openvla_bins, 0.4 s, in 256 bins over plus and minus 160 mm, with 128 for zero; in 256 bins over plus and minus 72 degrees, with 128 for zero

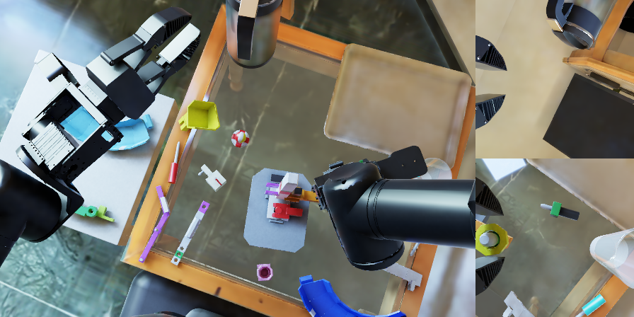R 201 69 992, 15 13 98, 34 92 -17, 49. L -70 -180 703, 71 -70 12, -29 -44 -85, 29. Camera 1086, 0 -19 -98

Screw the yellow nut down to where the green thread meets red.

128 129 128 125 123 128 131 128 128 128 128 128 128 80
